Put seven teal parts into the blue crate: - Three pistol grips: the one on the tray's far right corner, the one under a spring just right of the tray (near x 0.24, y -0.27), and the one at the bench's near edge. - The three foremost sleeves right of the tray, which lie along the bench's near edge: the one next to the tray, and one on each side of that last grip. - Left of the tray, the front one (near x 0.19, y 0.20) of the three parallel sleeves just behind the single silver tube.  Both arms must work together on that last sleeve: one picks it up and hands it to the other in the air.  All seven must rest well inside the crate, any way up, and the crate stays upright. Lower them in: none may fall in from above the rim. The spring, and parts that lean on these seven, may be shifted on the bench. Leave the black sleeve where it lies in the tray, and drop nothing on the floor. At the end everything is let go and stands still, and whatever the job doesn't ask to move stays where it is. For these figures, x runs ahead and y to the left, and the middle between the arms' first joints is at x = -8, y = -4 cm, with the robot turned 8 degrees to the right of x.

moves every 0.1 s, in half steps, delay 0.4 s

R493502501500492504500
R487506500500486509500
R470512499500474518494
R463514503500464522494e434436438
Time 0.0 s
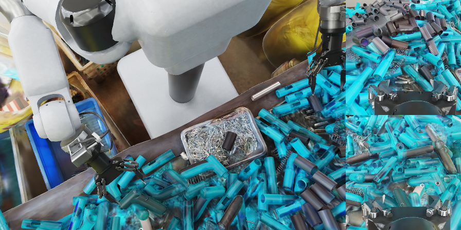C580 R472705227553558438424501435088e400652357 L615706302516556419402498480088e547659434

R452518499498460528490e433426426
R450520503500458529494
R446520501502456529491
R447518499502456529494
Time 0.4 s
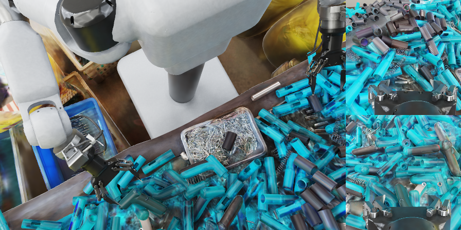C580 R468706227558563449438493422083e393645350 L615706302516556419402498480088e547659434

R448518497500456529491
R450518498500456529494
R450518498500458529492
R450516498500456529494
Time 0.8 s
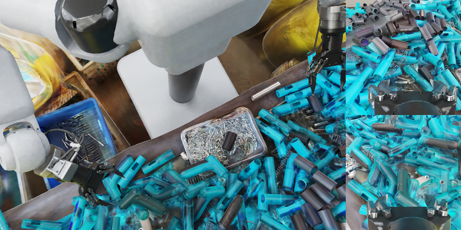C580 R459710228557576469470484406073e383633334 L615706302516556419402498480088e547659434

R449516500500456529491
R452516499500456529494
R453516500500456529492
R454514498500456529494
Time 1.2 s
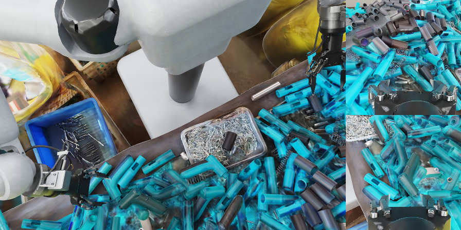C580 R450713229548587486507481402063e379626320 L615706302516556419402498480088e547659434

R453514500500456529491
R453514500501456527494
R458514500501460525492
R461512499500462524495
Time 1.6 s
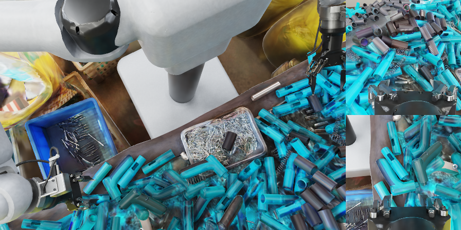C580 R440717230531595499542486411054e378621308 L615706302516556419402498480088e547659434

R473508501499472517495
R484506501499482511500e502482481
R492504503502490505500e502484486
hold
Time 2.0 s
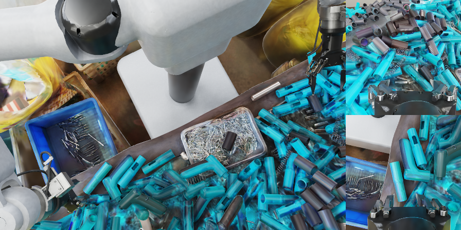C580 R430720229511599506569496428044e378618300 L615706302516556419402498480088e547659434

hold
hold
hold
R507510503
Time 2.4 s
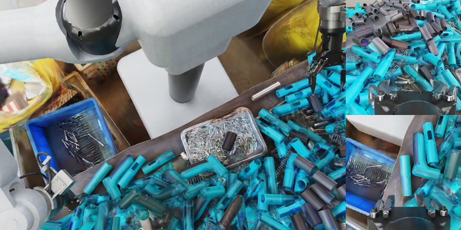C580 R428720230506600507575500434042e378616297 L615706302516556419402498480088e547659434

R514522509500498500500
R521538517500494500500
R530548521500494500500
R524550520
R516548517502496501500
R508548511
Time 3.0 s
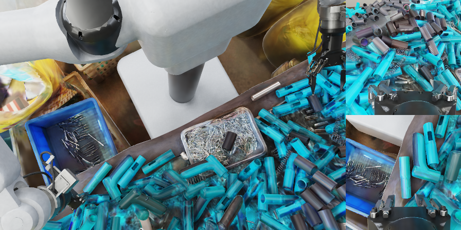C580 R431724231506600506576499435042e379616295 L615706302516556419402498480088e547659434

R502550505
R497542505
R496534505e504508486
R497518501499500502460e502508496
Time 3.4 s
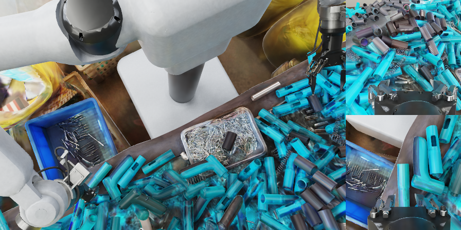C580 R435736234506600507578499437042e380615289 L615706302516556419402498480088e547659434

R499504497498500499460
R502498496498500499471
R500500500500500500473
R500500500500500500473
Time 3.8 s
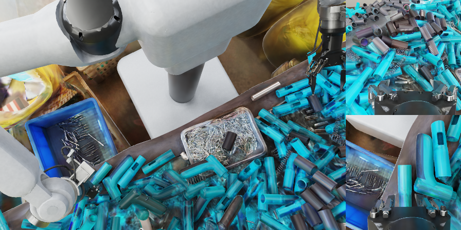C580 R435741235505600507578501437029e381615286 L615706302516556419402498480088e547659434

R501500498500500500473
R500484500
R500470500
R500450504
R498438510
R498448510
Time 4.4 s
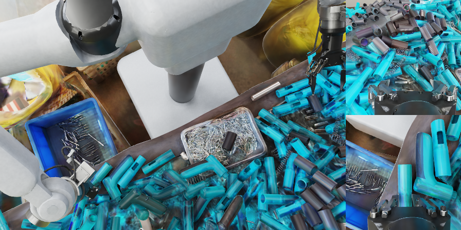C580 R434739235505600507578501437027e380616289 L615706302516556419402498480088e547659434

R498462508
R500482504
R503494499
hold
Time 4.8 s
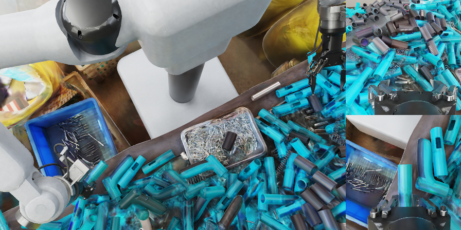C580 R433730236505600507578500437027e379617294 L615706302516556419402498480088e547659434

hold
R482498509500504500490
R463498518500510500490
R428506535500518500490
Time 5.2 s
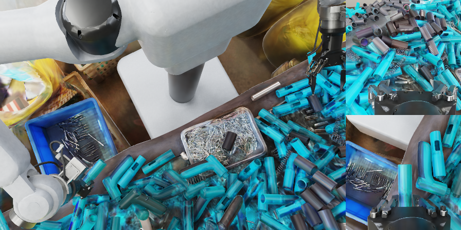C580 R433728237506600507578500437027e378617300 L615706302516556419402498480088e547659434

R408512545500522500490
R392528555499528502490
R391540557499528502490
R395560563502526501490
R403572560502524501490
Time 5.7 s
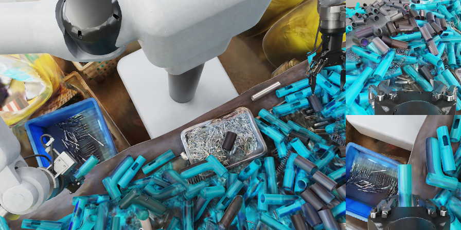C580 R421728243507600506570500429027e378617311 L615706302516556419402498480088e547659434

R416588560502522501490
R425598555502518501490
R438608552502514501490
R444614549502514501490e502548492
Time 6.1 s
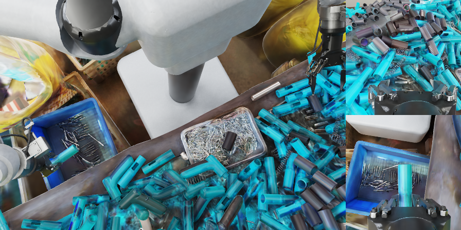C580 R400740254508600504557499418027e379617325 L615706302516556419402498480088e547659434

R449616547502512501490
R448616544501512503490
R450616545501512503490
R451616543502510501490
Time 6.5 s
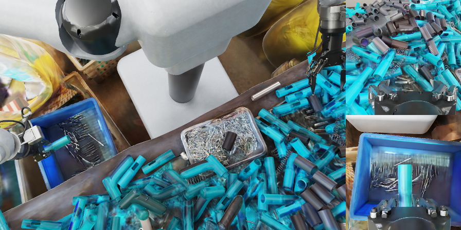C580 R387764266509600503546499411027e379625326 L615706302516556419402498480088e547659434

R465620532502508501490
R475624519
R490608506
R491590505
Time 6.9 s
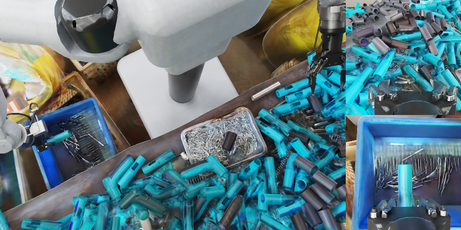C580 R379785273509600503541499409027e382638323 L615706302516556419402498480088e547659434

R494568499
R496552503
R496530505500502500515e509520480
R497514505500502500515e501504485
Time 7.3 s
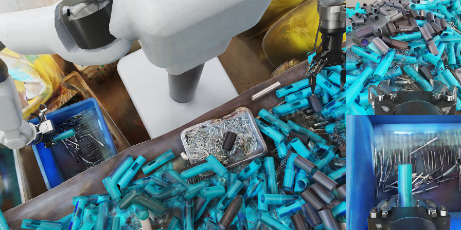C580 R377807275508600503540499408027e387655319 L615706302516556419402498480088e547659434

R492502503501500503513
hold
hold
hold
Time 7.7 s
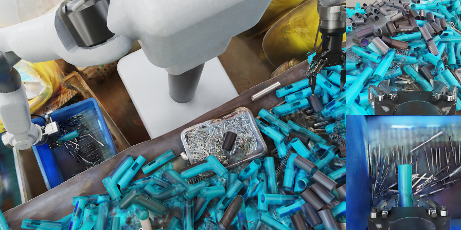C580 R377815275508600503539500408039e391662316 L615706302516556419402498480088e547659434

hold
R500478500
R500456500
R498420499
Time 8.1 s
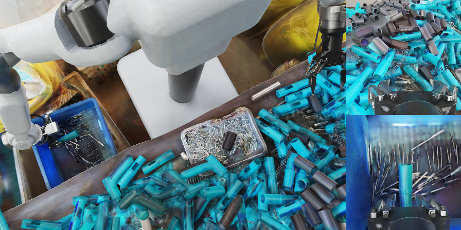C580 R377814275508600503539500408041e389660316 L615706302516556419402498480088e547659434

R503396499
R516378494501498498500
R533372491
R552374485501496494500
R565380484502496492500e485396504
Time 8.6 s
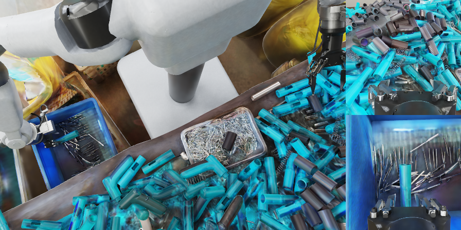C580 R376796275507600503538500407041e383644319 L615706302516556419402498480088e547659434

R568380479501498494500e492408512
R567380481503498495500
R568380479503498493500
R567382476501498494500
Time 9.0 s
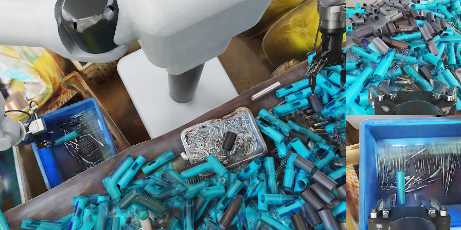C580 R384774272510599504538500407041e379625321 L615706302516556419402498480088e547659434

R572386474499498493500e514488564
R577390477501500494500e515508562
R593400467500500491500
R602406467500498491500
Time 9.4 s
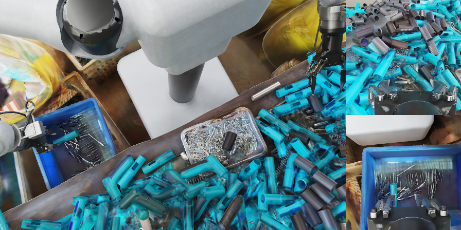C580 R398746268515599507538501408041e379612328 L615706302516556419402498480088e547659434

R609420472501498494500e497522496
R616432471501498494500e492528479
R627446465500498491500
R627458470500496491500
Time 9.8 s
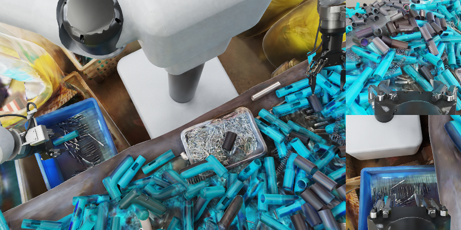C580 R415728264520598509537501407041e380612333 L615706302516556419402498480088e547659434

R630472473502496492500
R632484474502498492500
R634492475502498492505
R633496477502498492505e509500360
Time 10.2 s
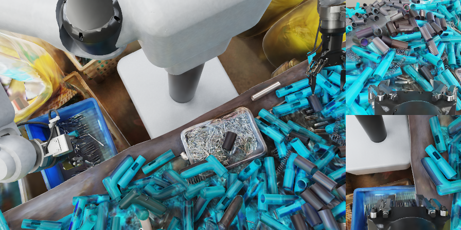C580 R439717258525596510537500407041e379616323 L615706302516556419402498480088e547659434

R633498477502498492500e522494351
R627502479503498495500
R627502474503498495500
R626500471503498495500
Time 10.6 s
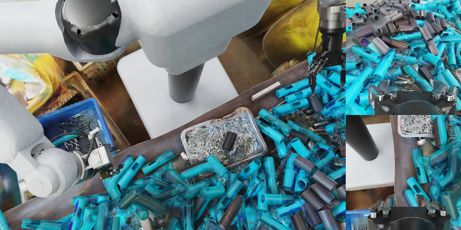C580 R468715252530595512537499407045e379618299 L615706302516556419402498480088e547659434

R617502473503500495500
R610502474500500496500
R578502480501500498500
R554500484501500498500
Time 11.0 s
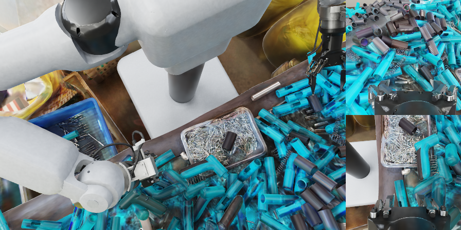C580 R495714248535593515538500407046e389616269 L615706302516556419402498480088e547659434

R524502487
R505502494
R500502496
hold
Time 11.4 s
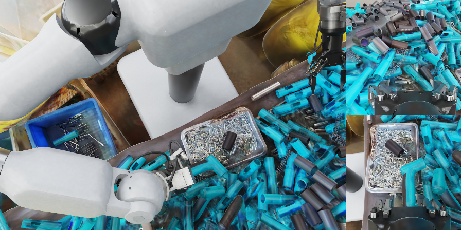C580 R513714244537591516538501407046e401613251 L615706302516556419402498480088e547659434

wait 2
R509508500
R518518504
R531532510
R538540514
R533542514
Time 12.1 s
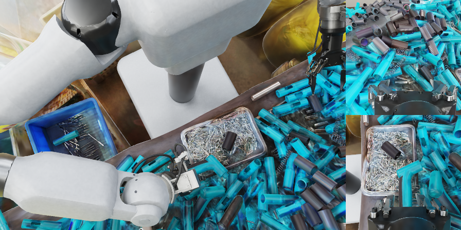C580 R515715244538591515537500407046e404614248 L615706302516556419402498480088e547659434

R526542510e545496466
R521544508e544492468
R515544505
R512538503
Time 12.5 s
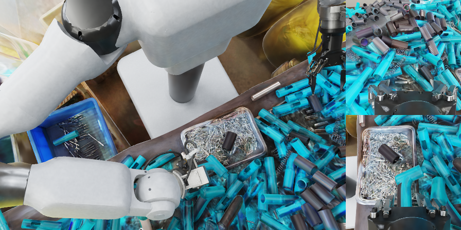C580 R522723246538591515538500407046e411615242 L615706302516556419402498480088e547659434

R510532507
R505516504500500500460e519492487
R501506503500500500460e512486493
R499500497500498500462
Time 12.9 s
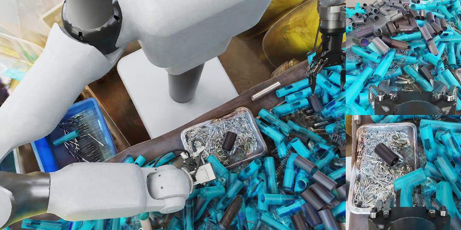C580 R526731247538591515538500407046e419615236 L615706302516556419402498480088e547659434

R499500497500500500462
R499500497498500499462
R499488497
R498478499
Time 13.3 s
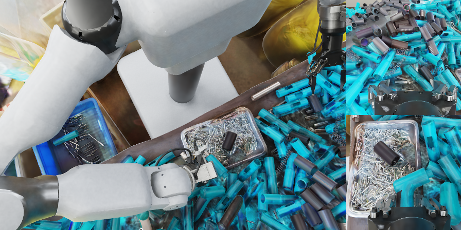C580 R527733248538591516538501407039e421615235 L615706302516556419402498480088e547659434

R502470501
R504468502e502470501
R500458504e496462505
R496450509
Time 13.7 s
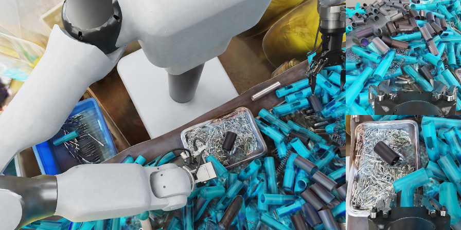C580 R526731248538591515538500407039e421614235 L615706302516556419402498480088e547659434

R494452513
R496458514
R498474508e497476505
R501490503e504482500
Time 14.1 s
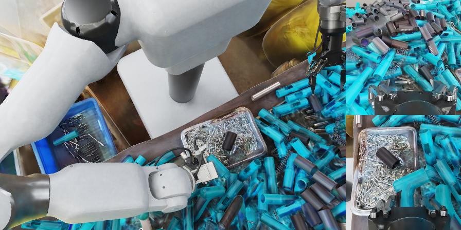C580 R526723248538591515538500407039e419609236 L615706302516556419402498480088e547659434

hold
hold
hold
hold
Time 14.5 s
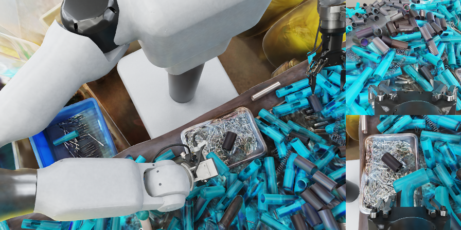C580 R525718249538591515538500407039e416605238 L615706302516556419402498480088e547659434

R481498507
R461498512496500498490
R429500524495500497490
R407498533493500497490e395514596
R390498541493500497490e366550651
R386496544491500496490
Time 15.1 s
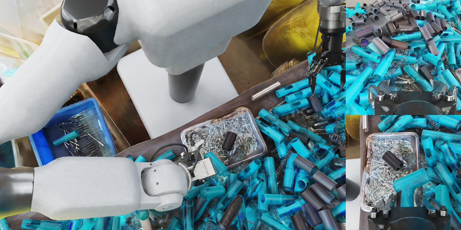C580 R521718250538591514538498407039e410606244 L615706302516556419402498480088e547659434

R386496544490502493490
R392494542491502491490
R384496536491504496490
R377498535490504498490
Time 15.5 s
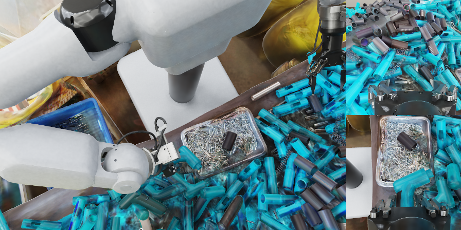C580 R494719257540592506539489409039e388618281 L615706302516556419402498480088e547659434

R375500536490504498490
R371504534490504498490
R369518529487504498490
R368528526487504498490
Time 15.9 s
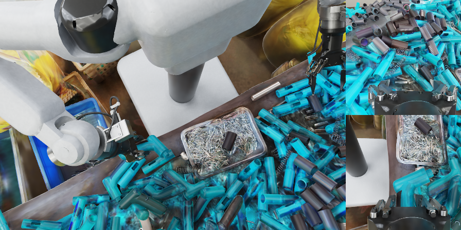C580 R474718264544590500539481410039e381628325 L615706302516556419402498480088e547659434

R378552520490504498490
R383572509487504498490
R405592499486504496490
R420606491489504495490
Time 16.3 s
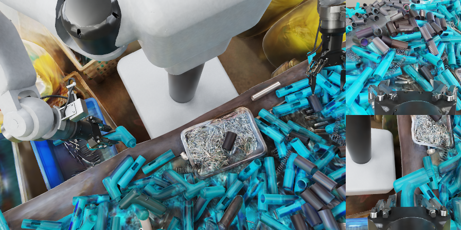C580 R446722271547588491538470412039e391623356 L615706302516556419402498480088e547659434

R442618482489504495490e495568473
R454624476488504497490e489566462
R464624478491502496490
R465624475491502496490
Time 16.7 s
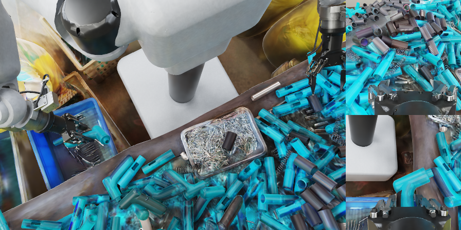C580 R430737270550585483537462415039e395629361 L615706302516556419402498480088e547659434

R474624466493502497490e491572431
R482624463495502497490e489568420
R495622455
R504622453
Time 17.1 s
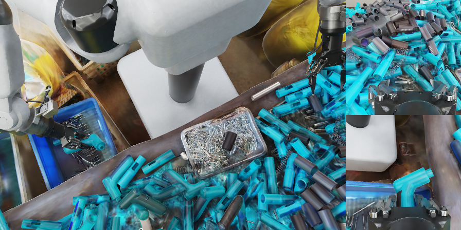C580 R423762264552582475535453419039e394645352 L615706302516556419402498480088e547659434

R513614444e511572401
R518610444e513562393
R510594456
R510580465
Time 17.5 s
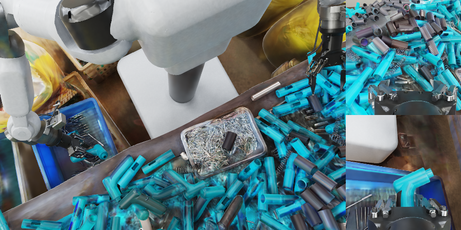C580 R422787255553580472534450420039e395661336 L615706302516556419402498480088e547659434

R506560474e522532435
R507546481e512518442
R495528491501500503516
R497512496500502500516
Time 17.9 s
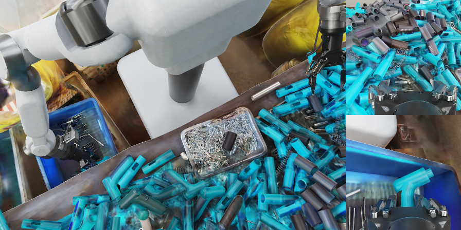C580 R427808244553580472534450420039e400674318 L615706302516556419402498480088e547659434

R497506501500500500514
R500504504e494494490
Re493492492
hold
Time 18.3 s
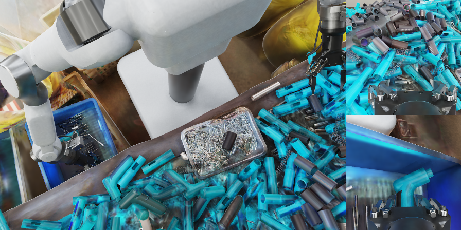C580 R427812241553580472533450420050e402677311 L615706302516556419402498480088e547659434

hold
hold
hold
hold
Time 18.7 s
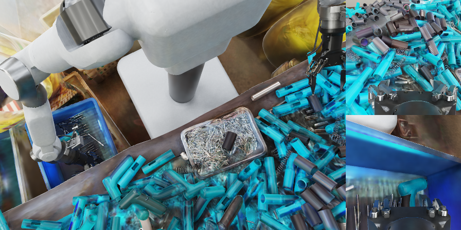C580 R427812241553580472534450420053e402677310 L615706302516556419402498480088e547659434

hold
hold
hold
R495482506
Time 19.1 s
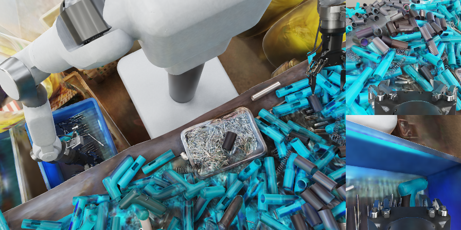C580 R427813242553580472534450420053e402677310 L615706302516556419402498480088e547659434

R491464518
R486438533
R486416544e429400528
R488396549501502498500e423372519
R495388557505502498500
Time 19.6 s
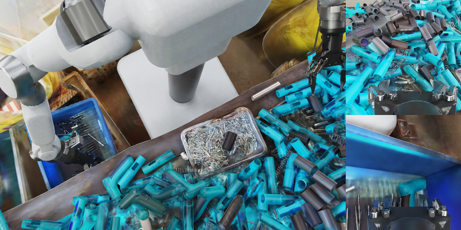C580 R425808244553580472533450420053e396669313 L615706302516556419402498480088e547659434

R511382552507508494500
R516376536508514493500
R519374534510516494500e471362506
R518374533512516494500e482364509
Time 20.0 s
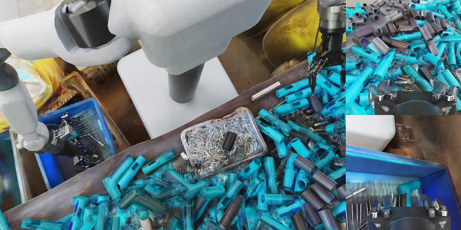C580 R421790253552580471531451418053e386650318 L615706302516556419402498480088e547659434

R521374534511516492500
R519374534511518492500
R529376527512522493500
R545378517512524493500e535424599
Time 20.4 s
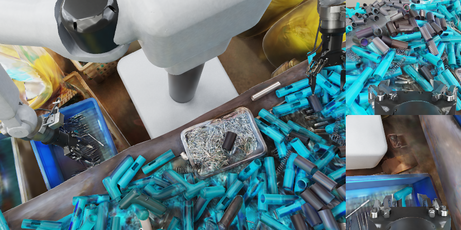C580 R423764259551580470517456412053e379623323 L615706302516556419402498480088e547659434

R572388507514528489500e542452604
R588396493515534487500
R611420480515532487500
R619442477517532488500e516532550
